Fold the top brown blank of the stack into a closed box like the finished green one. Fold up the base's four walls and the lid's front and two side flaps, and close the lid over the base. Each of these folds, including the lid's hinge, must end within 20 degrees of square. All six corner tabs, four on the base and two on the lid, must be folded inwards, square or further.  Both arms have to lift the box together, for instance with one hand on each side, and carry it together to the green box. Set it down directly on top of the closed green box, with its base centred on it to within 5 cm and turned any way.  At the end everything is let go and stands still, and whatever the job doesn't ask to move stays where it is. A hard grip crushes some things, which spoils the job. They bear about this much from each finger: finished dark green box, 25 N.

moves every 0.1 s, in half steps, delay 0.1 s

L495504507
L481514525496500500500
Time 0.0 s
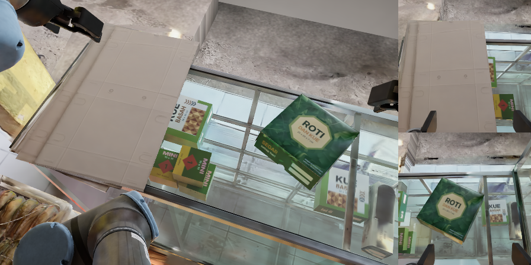C559 R584604319514588544595501468088 L444603366515588544595499469087

L461534555489498501500
L434560591482498500500
L410590623476498501500
L390626651470498502500
L376664672465498502500
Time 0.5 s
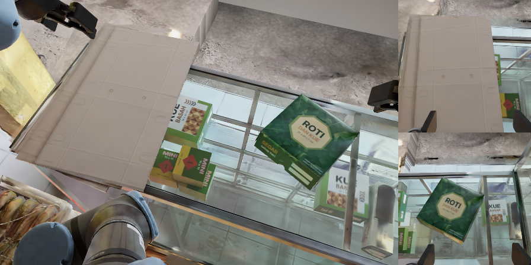C559 R584604319514588544595501468088 L437610375515591538595497470087

L401638637472498503500
L398668640470498502500
L397698639468498503500
L418664608474500502500
L415698612471500501500
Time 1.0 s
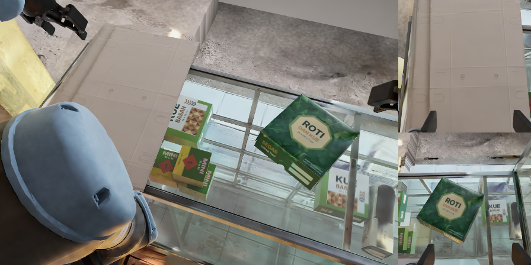C559 R584604319514588544595501468088 L421633397514596523596493472087

L417724606470500502500
L436682581476500501500
L436706577474502502500
L441714565474502502500
L446718558473502504500
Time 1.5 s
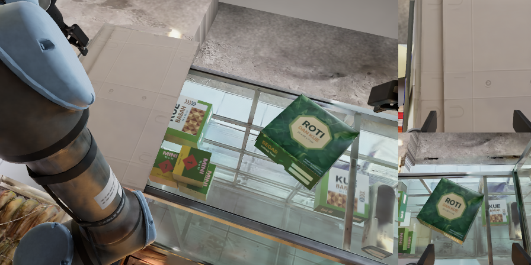C559 R584604319514588544595501468088 L410663412513599509596490473087

L455704545477502503500
L469660531481502503500
L480608519487500502500
L487564511494500501500
L494534505
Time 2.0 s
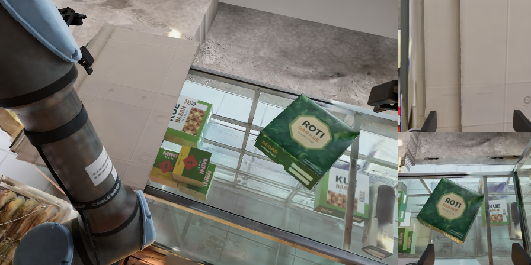C559 R584604319514588544595501468088 L404690418512599498596488473087

L496516504
L497508504
L499504503
hold
hold
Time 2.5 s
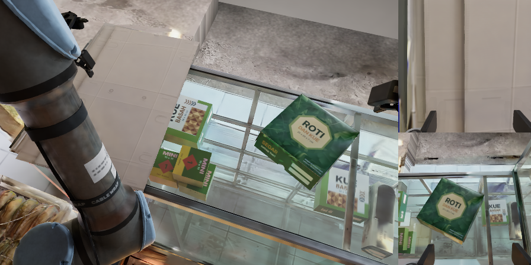C559 R584604319514588544595501468088 L403693418512599497596488474087

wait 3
R494502505
R474506524498500505500
R443512551497498513500
R403522587497496521500
R364534622495496530500
R327550654494494537500
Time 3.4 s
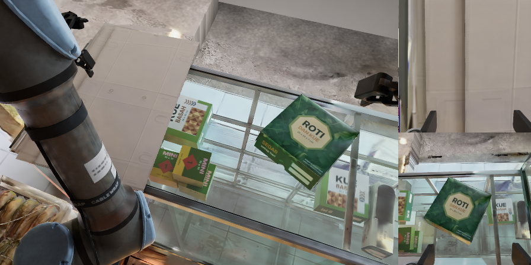C559 R578605324510589544595505468088 L403693419512599497596488474087

R295570681493492544500
R334560646493494535500
R317578661493492539500
R302600673493492544500
R340584641494492537500
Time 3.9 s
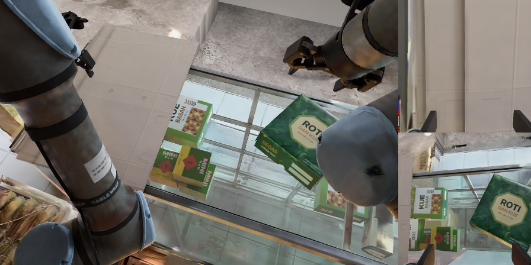C559 R551614347491591540593522471088 L403693418512599497596488474087

R321610657492490542500
R307634664491488545500
R346612631494490537500
R332640638492490542500
R328664635491488545500
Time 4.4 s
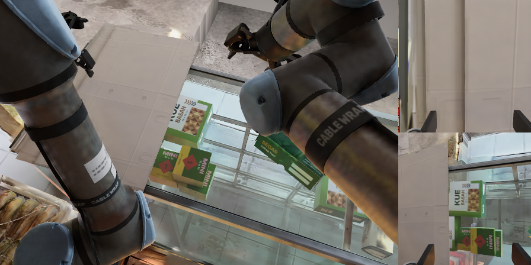C559 R524630370469588536588541475088 L403693418512599497596488474087

R365634606494490537500
R360658604493488539500
R364674595492486542500
R365694588493484544500
R374704574491482545500
